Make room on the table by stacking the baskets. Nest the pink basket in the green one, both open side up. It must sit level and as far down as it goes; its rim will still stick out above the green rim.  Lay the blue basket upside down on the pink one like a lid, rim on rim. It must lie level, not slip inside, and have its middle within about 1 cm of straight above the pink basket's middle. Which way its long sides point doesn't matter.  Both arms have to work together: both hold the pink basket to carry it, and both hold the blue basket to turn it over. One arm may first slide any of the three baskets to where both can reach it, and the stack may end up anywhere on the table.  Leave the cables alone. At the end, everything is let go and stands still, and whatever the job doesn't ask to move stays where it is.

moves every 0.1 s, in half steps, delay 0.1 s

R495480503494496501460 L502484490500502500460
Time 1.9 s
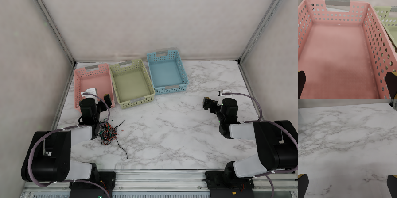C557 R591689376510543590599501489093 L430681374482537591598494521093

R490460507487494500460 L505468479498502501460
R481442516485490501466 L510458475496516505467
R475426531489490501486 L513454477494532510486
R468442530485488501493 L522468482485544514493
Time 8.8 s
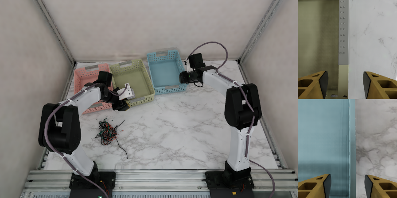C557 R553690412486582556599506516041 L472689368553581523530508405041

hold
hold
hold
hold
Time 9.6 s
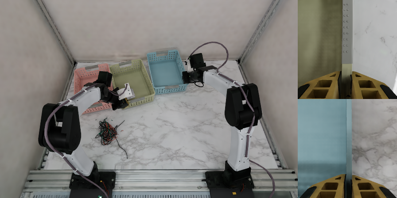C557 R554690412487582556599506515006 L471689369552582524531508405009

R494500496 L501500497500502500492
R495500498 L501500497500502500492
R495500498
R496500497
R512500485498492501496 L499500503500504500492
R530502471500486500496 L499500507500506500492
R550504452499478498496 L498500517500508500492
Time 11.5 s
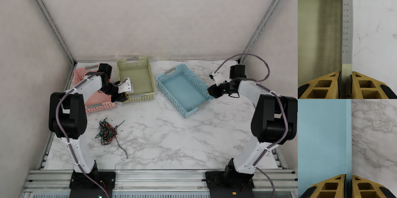C557 R584690389462579547582506557006 L471689378555582515515507401010

R504504381494448492496 L500500527500512500492
R496504396492456493496 L501500524502510499492
R478504392492456493496 L511500521502510499492
R463506393493452495496 L523500522502512499492
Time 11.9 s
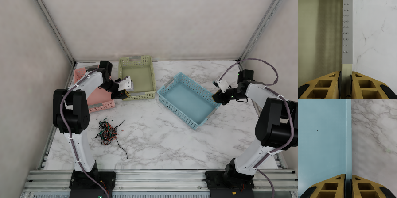C557 R586690378454580539570505572006 L471689381556582512510507401010

R464504399493458495496 L524500524502510499492
R452504403493456495496 L540498520502512499492
R439504408493456495496 L554498517502514499492
R435504414492458493496 L554498517502514499492
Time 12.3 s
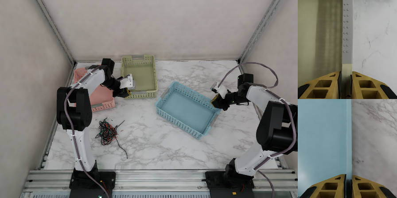C557 R582690369448580531556505583006 L474689384556582510507507400010

R423504429494458492496 L565498512502518499492
R422504448495460494496 L569498507502520499492
R424504458495464494496 L571498506502520499491
R441502465495472494496 L561500500501518497491
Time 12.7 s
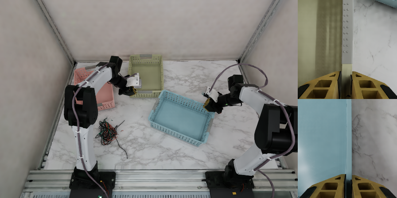C557 R572690364445580521542505591006 L481689386556583507500508400010

R434502473495470496496 L573500489498520496491
R442502483495474496496 L575498488500522496491
R466502500495486496496 L554498495500516496491
R474502502495490496496 L536498500500512496491
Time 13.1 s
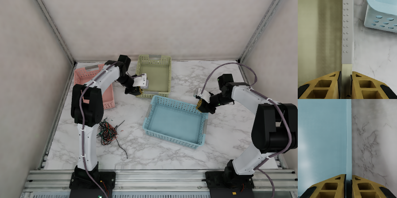C557 R562690362442580514529505595006 L490689386556583502491508401010

R475502499495492496496 L528498501500510496491
R479502499495492496496 L530498501500510496491
R483502498497494495496 L531498500500510496491
R484502499497494495496 L531498500500510496491
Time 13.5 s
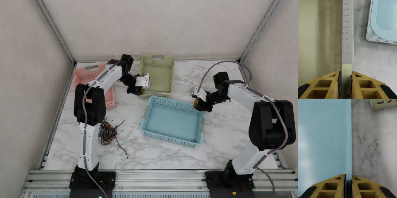C557 R558690363442580511525505597006 L493689386556583500488508401010

R484502499495496496496 L530498498500510496491
R485502501497496495496 L527498500500508496491
R490502498497498495496 L522498500500506496491
R495502496497498495496 L518498500500506496491
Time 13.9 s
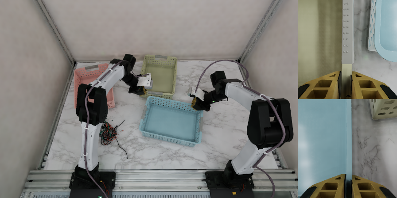C557 R555690364441580510523505597006 L495689386556583499486508401010

R498502496497500495496 L516498501500506496491
R498502496497500495496 L516498501500504496491
R498502496497500495496 L515498499500504496491
R498502496497500495496 L512498498
